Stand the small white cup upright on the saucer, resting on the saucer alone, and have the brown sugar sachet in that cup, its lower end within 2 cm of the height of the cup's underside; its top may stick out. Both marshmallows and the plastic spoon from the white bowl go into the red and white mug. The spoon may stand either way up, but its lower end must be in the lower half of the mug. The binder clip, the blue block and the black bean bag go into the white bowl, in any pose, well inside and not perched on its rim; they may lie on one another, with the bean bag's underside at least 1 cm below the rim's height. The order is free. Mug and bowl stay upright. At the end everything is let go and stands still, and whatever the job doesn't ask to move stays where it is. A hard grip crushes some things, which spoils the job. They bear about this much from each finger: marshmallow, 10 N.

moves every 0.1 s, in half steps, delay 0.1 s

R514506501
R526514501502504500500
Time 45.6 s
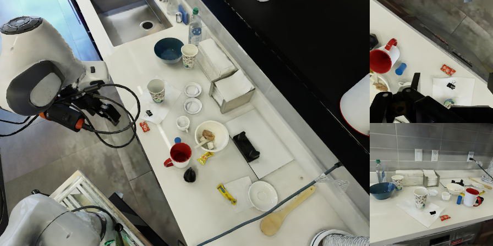C563 R441650326510599497410511542084e397587214

R567536503504508499500
R605554506508512500500
R644576506509516498460
R664592504508518500460
R673604503508518500460
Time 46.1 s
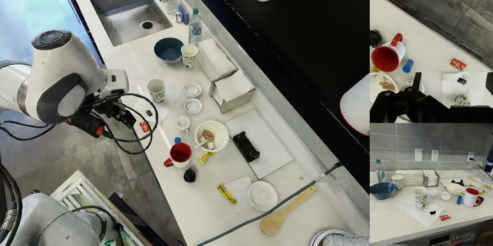C563 R455658328510599501413508549076e399585217

R672610505508518500463
R670612507508516500472
R668612506508516500482
R666614508508516500491
R664616507506516499500
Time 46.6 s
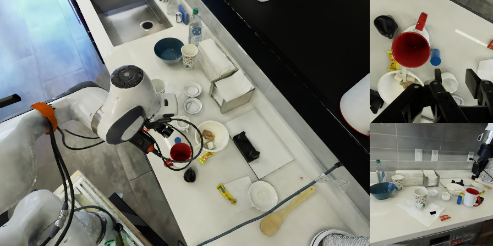C563 R485678329510599507420504560034e408579232

R651610509506516499500
R640602511504514499500
R620584513504512499500
R601568514504510499500
R575546513504506501500
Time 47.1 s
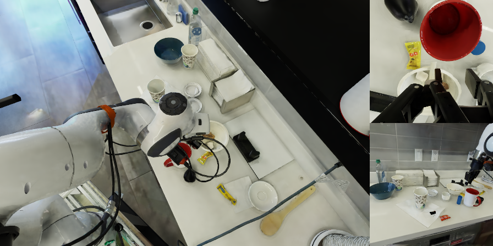C563 R509697329512599511427501568034e425576250

R555530511
R537514509
R525502507
R517496505
R514494503
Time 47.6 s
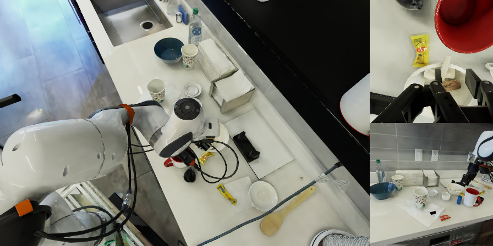C563 R516703330512599511428501570034e433578256

R512496500
R510496500
R510498500
R506498499
R504500501
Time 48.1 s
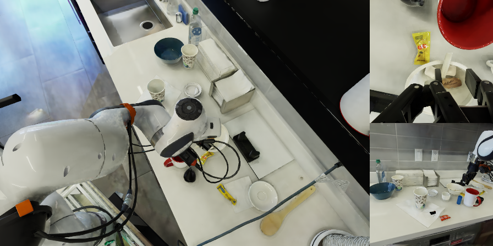C563 R517703330512599512428500570034e433578257

hold
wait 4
R499514504500506500500
R499528506500512500500
R500548508500514500500
R500564508500514500500
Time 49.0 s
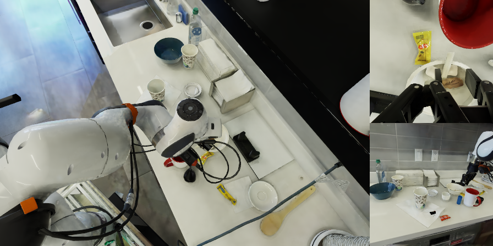C563 R518704330512599512429500571034e434578258

R498566508500512500500
R495562507500508500500
R493548507500506500500
R491536506
R491524504
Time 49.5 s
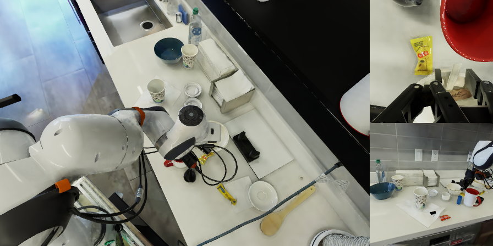C563 R519715331512599511432500573034e440580264

R491518504
R491510504
R489506504
R489502504
R489500504
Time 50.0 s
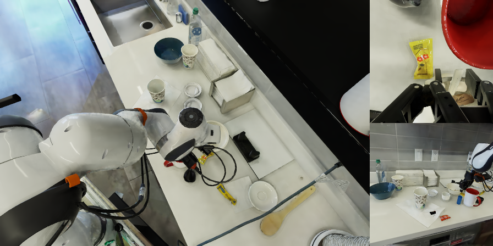C563 R519718331512599511432501574034e442581266

R489502504502504500466
R489502504502504500466
R489502502502504500469
R492502500502502500479
R494500499500502500488
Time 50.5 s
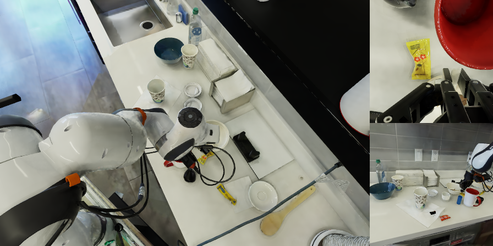C563 R518718332512599511433500574011e442581266

R494500497500500500490
R494500497500500500490
R496500497500500500490
R496498497
R497498495
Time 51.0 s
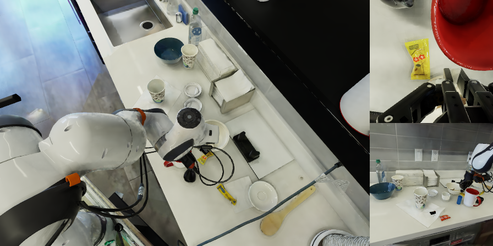C563 R518718332513598512434500575010e441581266

R497498495
R497498495
hold
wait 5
R498484498495500505490
R497470495490500510490
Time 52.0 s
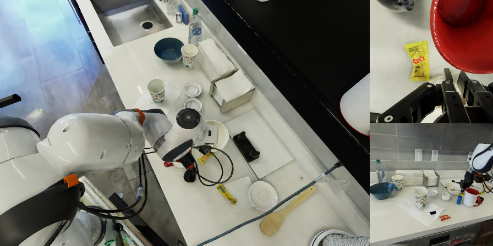C563 R517718331512599512434499575010e441581265

R492450490482500519490
R494430491477498524490
R498418491475498526490
R500414492473498525490
R491412484476496520490
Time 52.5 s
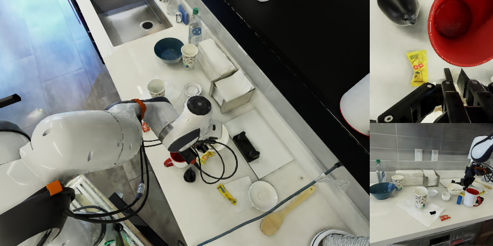C563 R513709329498600501434498575010e438580262

R482414478480494517490
R457394457484486511490
R434374440486480509490
R418368427489474506490
R409372421491472504490
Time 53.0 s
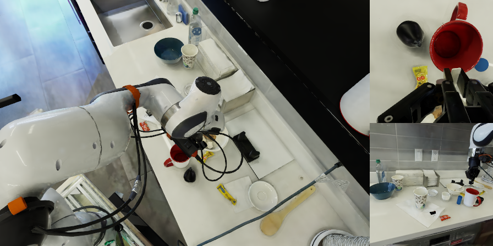C563 R506692322487599488430500571010e432578256

R411410422491470506490
R417446425491468506490
R440478443493472507490
R459496459493476505490
R478502479495482503490
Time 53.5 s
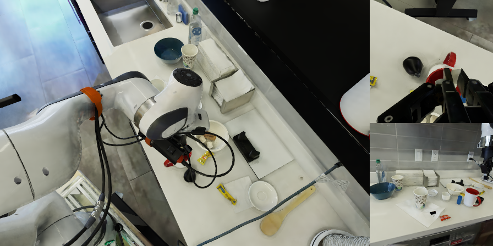C563 R491678308485597481421500561010e418576243

R491500492498488502490
R500498500500490500490
R504494503500492500490
R503494505500492500490
R503494505500494500490
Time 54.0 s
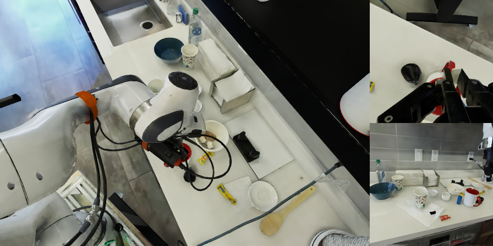C563 R489679306484596479418500558010e417576241

R503494505
R506494503
R506494503
R506494501
R504496501
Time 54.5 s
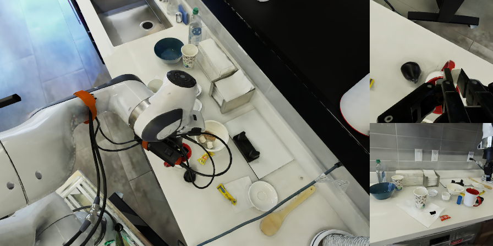C563 R489678307485597478417500555010e417576241

hold
hold
hold
hold
hold
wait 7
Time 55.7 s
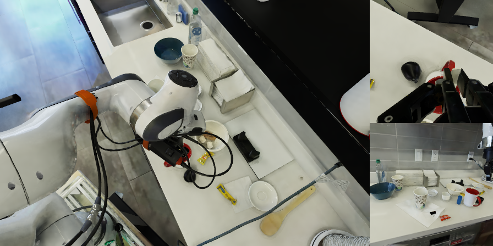C563 R489678306485596478417500556010e418576242

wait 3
R501512504493500503490
R505524507486500508490
R509550514472500517490
R514574521460500525490
R517590526458500526490
R521600531459500525490
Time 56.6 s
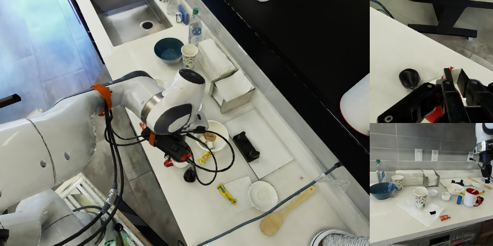C563 R489683307477592468416499555010e425577250

R519588526470502517490
R515570519480502510490
R510548512489502504490
R505530507494502499490
R501518504
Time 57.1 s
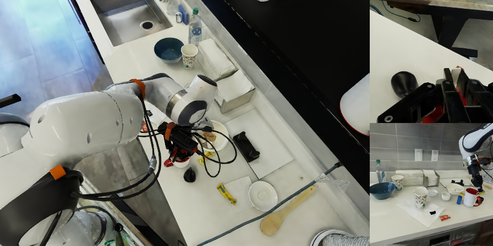C563 R492699310468583454416498555010e440581267

R501512504
R501510504
R499510504
R499510504
R499510504
R501510504501500496518
R499510504501500496518
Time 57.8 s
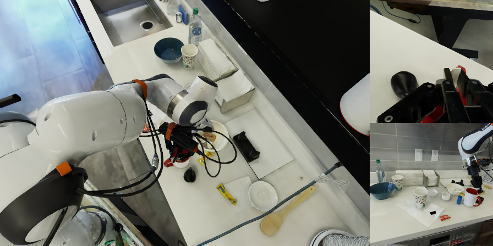C563 R492700310468582453417499555010e441582269

R499508504501500496517
R500506502500500498509
R500504498
hold
hold
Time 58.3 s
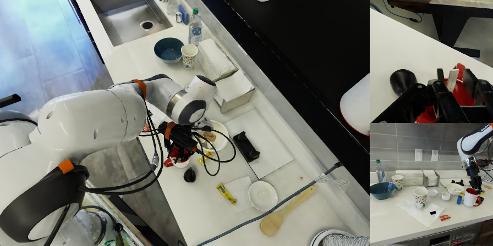C563 R492701311469583453416500555028e442582269

hold
hold
hold
hold
hold
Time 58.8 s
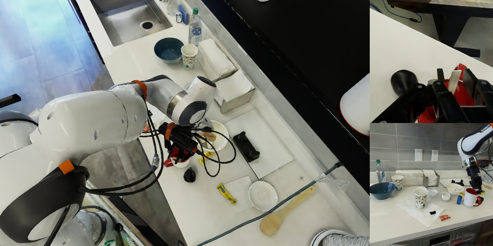C563 R492702310469583453417500555028e442582269

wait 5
R503484505
R506470509
R525452527506494499500
R544438545510490500500
R581460567524470501506
R612490583536454501506
R636524596543444500500
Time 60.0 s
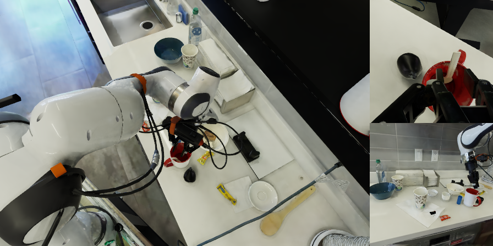C563 R499695317475588459412497548032e442582268

R651550605543442498500
R642572599537444497500
R628584594535444497500
R598584580529452498500
R578578568523458498500
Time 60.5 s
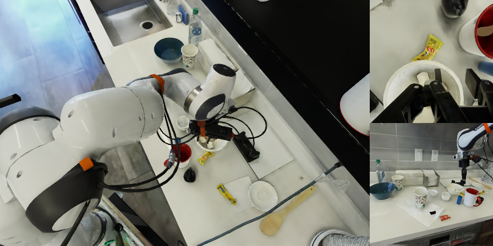C563 R524702333491597478401494513034e449586273

R553560553516470501500
R536546544514480503500
R520530532509488504500
R511518525506494503500
R507512518504496503500
